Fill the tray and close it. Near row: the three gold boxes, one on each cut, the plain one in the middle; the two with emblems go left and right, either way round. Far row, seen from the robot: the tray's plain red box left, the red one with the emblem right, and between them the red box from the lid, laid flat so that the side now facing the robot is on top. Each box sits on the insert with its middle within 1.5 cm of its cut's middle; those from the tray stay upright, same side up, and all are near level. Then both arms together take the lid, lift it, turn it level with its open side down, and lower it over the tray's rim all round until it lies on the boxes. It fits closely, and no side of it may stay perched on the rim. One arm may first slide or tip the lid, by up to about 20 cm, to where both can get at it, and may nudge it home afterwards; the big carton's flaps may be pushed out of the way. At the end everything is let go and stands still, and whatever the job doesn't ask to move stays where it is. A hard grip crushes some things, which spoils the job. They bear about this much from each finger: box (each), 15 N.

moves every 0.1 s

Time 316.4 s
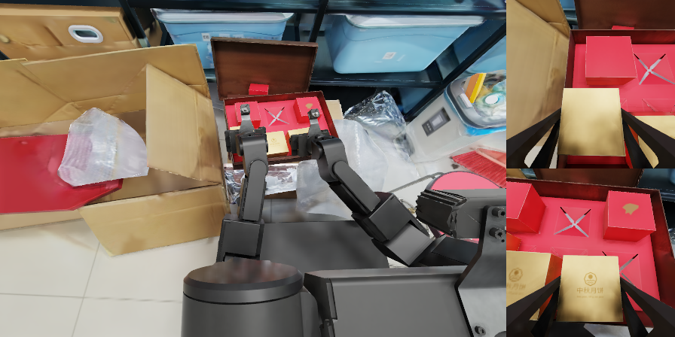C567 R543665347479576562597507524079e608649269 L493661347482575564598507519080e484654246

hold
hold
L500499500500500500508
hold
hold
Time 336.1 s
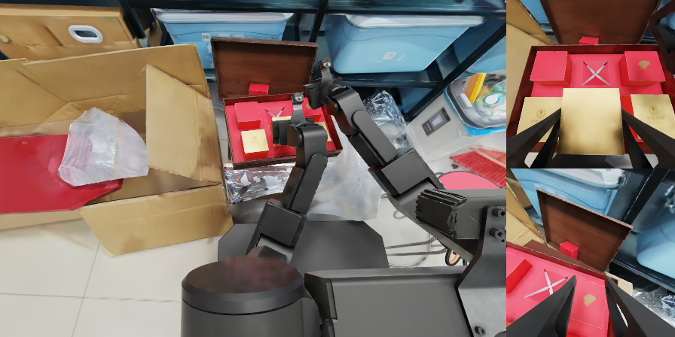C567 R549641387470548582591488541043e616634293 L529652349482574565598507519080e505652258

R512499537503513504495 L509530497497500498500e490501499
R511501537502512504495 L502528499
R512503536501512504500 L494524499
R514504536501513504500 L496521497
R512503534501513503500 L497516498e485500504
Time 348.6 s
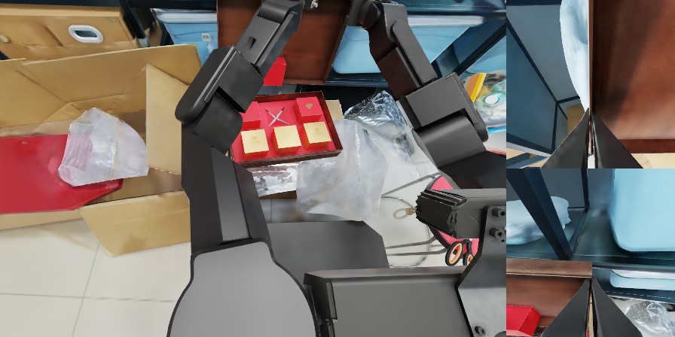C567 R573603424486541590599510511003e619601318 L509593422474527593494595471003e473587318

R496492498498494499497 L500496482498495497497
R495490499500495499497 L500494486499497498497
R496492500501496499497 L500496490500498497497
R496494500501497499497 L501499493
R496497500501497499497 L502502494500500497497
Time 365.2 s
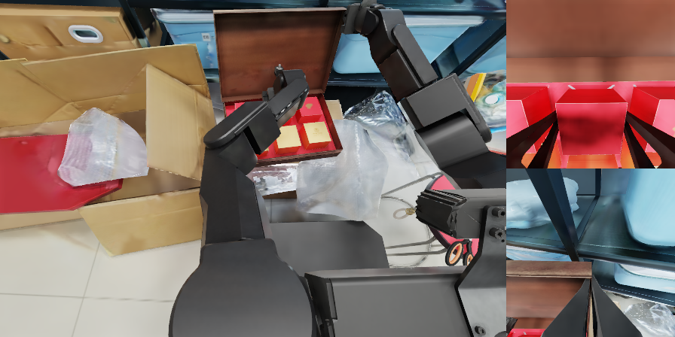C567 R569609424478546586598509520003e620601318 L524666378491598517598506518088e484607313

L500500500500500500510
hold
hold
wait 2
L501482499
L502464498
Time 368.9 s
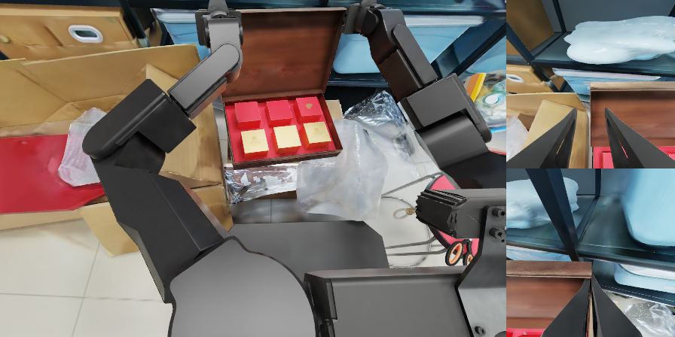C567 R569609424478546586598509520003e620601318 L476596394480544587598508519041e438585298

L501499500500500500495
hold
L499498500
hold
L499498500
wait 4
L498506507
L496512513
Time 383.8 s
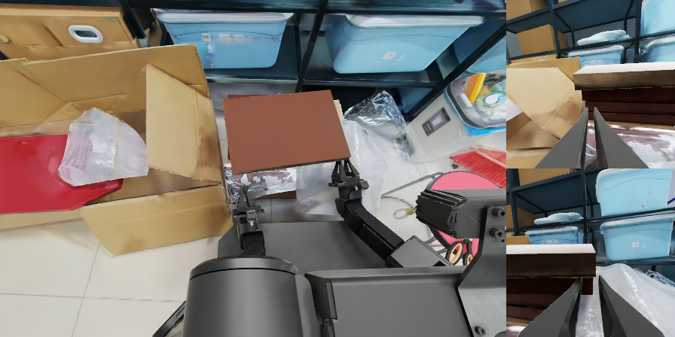C567 R580672335485465592598508519025e629650238 L495671307482479596598509520009e459645215

L540479511505502499500
L539480512505502498500
L541481511504502498500e528513509
L541483510503502499500e529512509
L537485509503501498500
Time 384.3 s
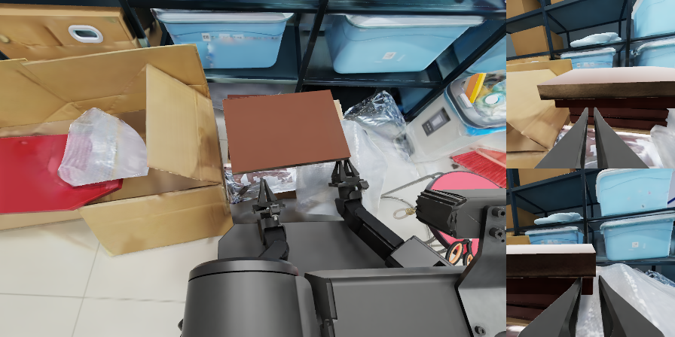C567 R580672335485465592598508519025e629650238 L512668310482480596598507520009e471650219

L538485510504502500500
L534485510503501500500
L533486509503502499500
L527486507504502499500
L520487508504501500495
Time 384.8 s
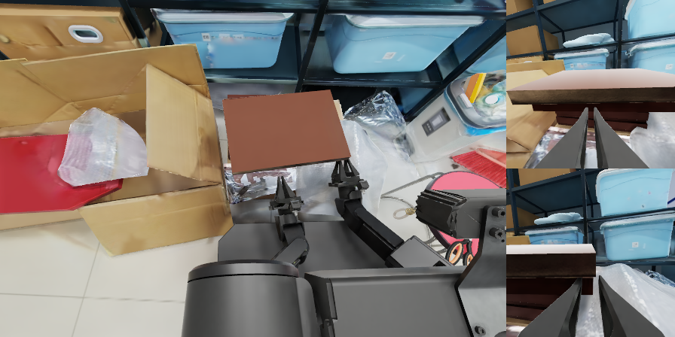C567 R580672335485465592598508519025e629650238 L525666313482481597598507519006e481653223

L517488509504501500495
L517486510504502500500
L514487509504502501500
L512487507504501500500
L512487507504501500500
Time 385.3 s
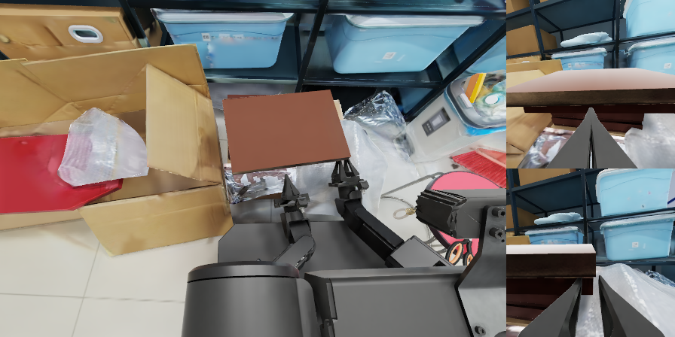C567 R580672335485465592598508519025e629650238 L529666314482482597598507519000e484654226

L514486507504502500500
L513486508505502500500
L509487507505501500500
L507488506504501500500
L505488505504501500500
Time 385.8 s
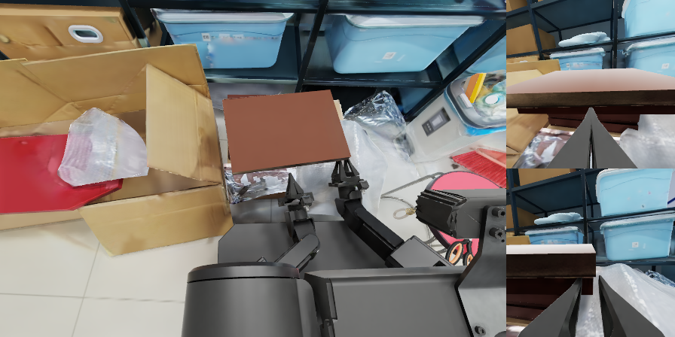C567 R580672335485465592598508519025e629650238 L532666315482482597598507519000e487655227

L504487505505501500500
L504487505505501500500
L504488505504501500500
L504490504503501500500
L502493502
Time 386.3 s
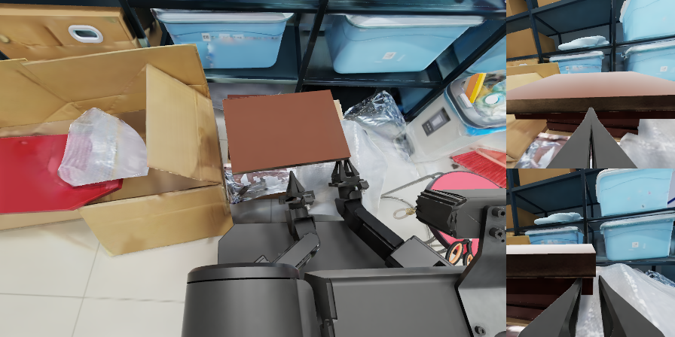C567 R580672335485465592598508519025e629650238 L533663317483479596598508518000e487655229

L501496500
L501497500
L500497500
L500498500
hold
hold
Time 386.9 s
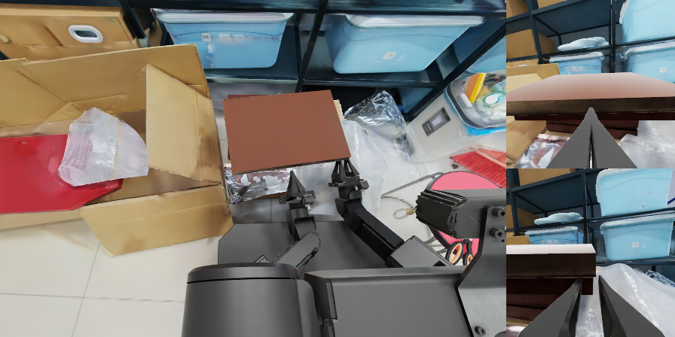C567 R580672335485465592598508519025e629650238 L533663317484479596598507518000e487655229

hold
R499501504 L500497507
R498503509 L500495513
R499503508 L499494518
R498503503 L498498518
R498503499 L496502516
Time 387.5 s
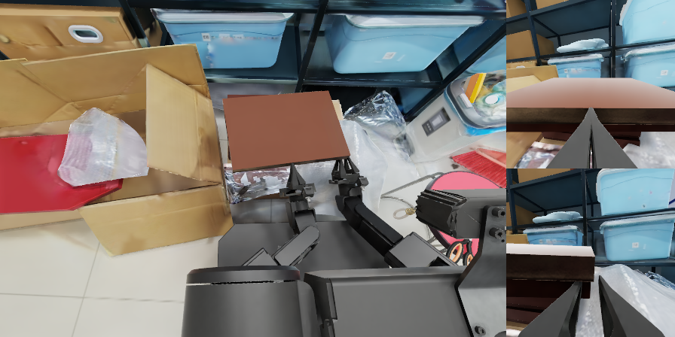C567 R581672338485465592598506519025e629650240 L533660322484477596598507518000e487655233

R498502498 L496502515
R498502498 L494504514
R498501498 L494505510
R498501499 L493505509
R498501499 L493505510
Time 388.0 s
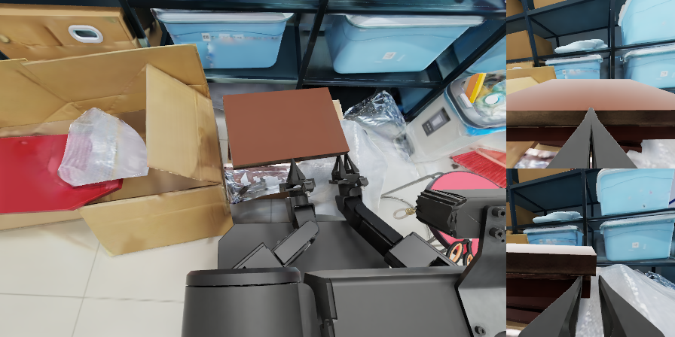C567 R581673337485465592598506519025e629650240 L533659326485476596598507517000e486655237

L493505512
L492505513
L493505511
L494504507
L494505505
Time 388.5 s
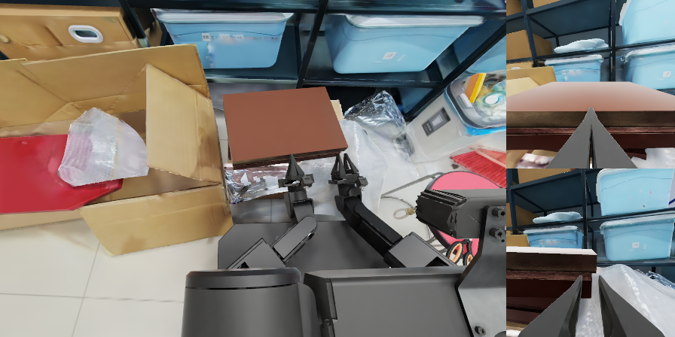C567 R580672337485465592598507519025e629650240 L533659329485476596598507517000e486655239

L495506502
L495506502
L495506502
L495506502
L495506502
L495506502
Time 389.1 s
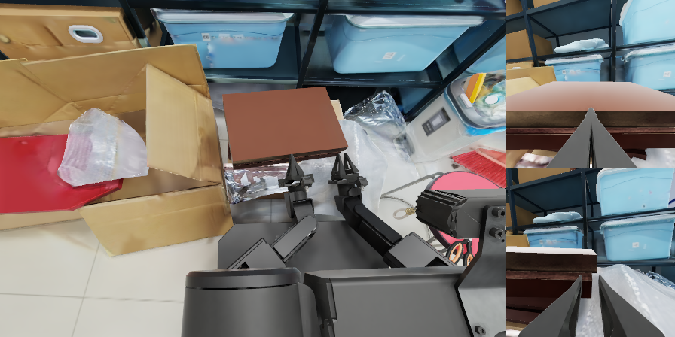C567 R580672337485465592598507519025e629650239 L533659329485476596598507517000e487655238

L495506502
R503498488498500500500 L496502487497499500508
R505495476497500500500 L498497473496499500508
R505494477 L499497473497500500508
R510483484494499498514 L493492469493502499529
R513470489490499496514 L478485467489500500528
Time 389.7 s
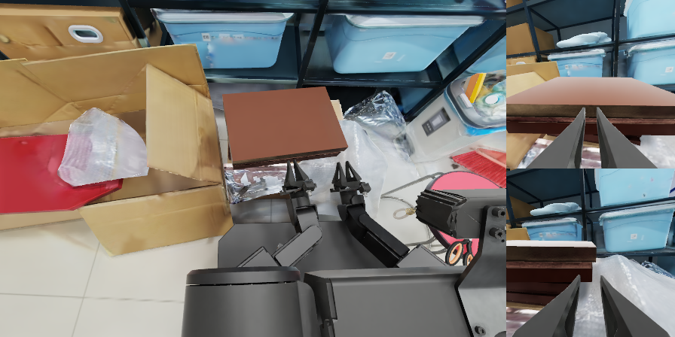C567 R582672330485477596598509517033e633649231 L531657322481486597598507520023e485654234

R514454483491498497519 L472476461489501498540
R511457481490498498512 L474477460488501497530
R507461487494498499518 L485484474494501498518e480494475
R505468493498498499513 L493494486e492497482
R505479496499499499508 L497503493
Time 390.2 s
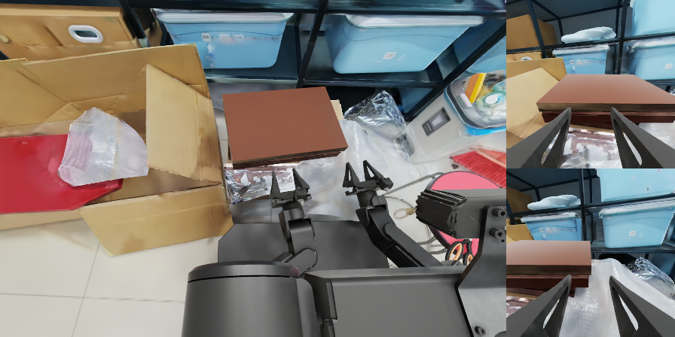C567 R586659324483494598598509518058e644642224 L524649311482498598598507518059e475652226

R506485496499499498500 L496503495
R506487496499499498500 L497504495
R506487496499500498500e507494494 L497504495
R505487496498500498500e506495493 L498503496
R505488496 L498501498
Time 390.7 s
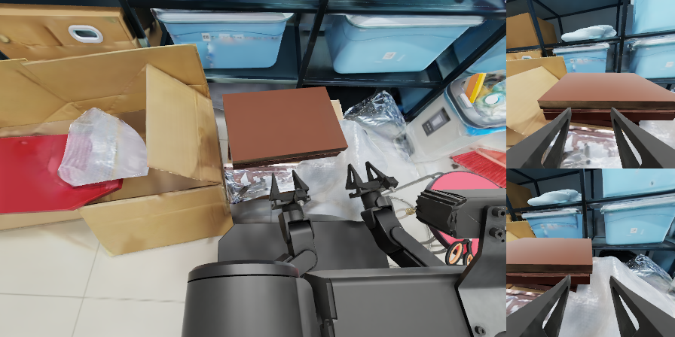C567 R585657322481500598598509519059e646641222 L524650310481499598598507519059e475652225

R506488499
R507492501
R506495501
R506495501
R506495500
R506495500
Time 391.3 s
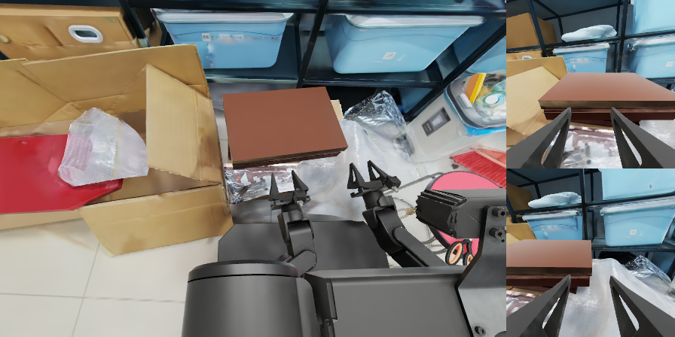C567 R586655322481499598598509519059e647640221 L523650310482499598598507519059e474652225

R504496500
R501498500
hold
hold
hold
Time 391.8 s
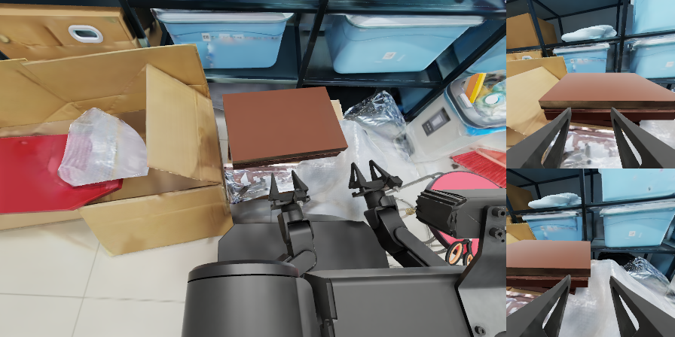C567 R587654322481499598598508519059e647640221 L523650310482499598598507519059e474652225

hold
hold
hold
hold
hold
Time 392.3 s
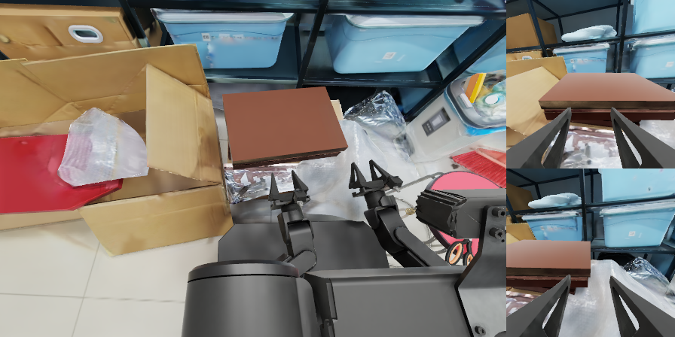C567 R587654322481499598598508519059e647640221 L523650310482499598598507519059e474652225

hold
hold
hold
hold
hold
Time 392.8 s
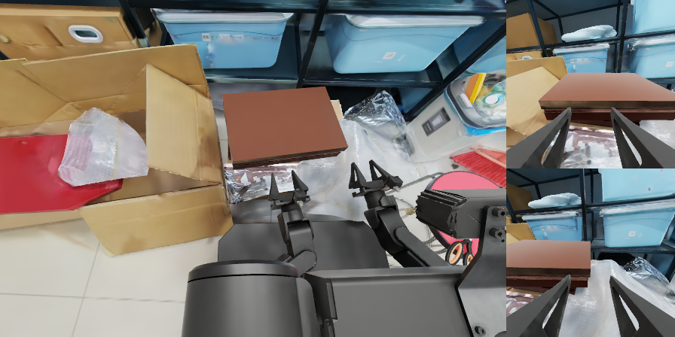C567 R587654322481499598598508519059e647640221 L523650310482499598598507519059e474652225

done
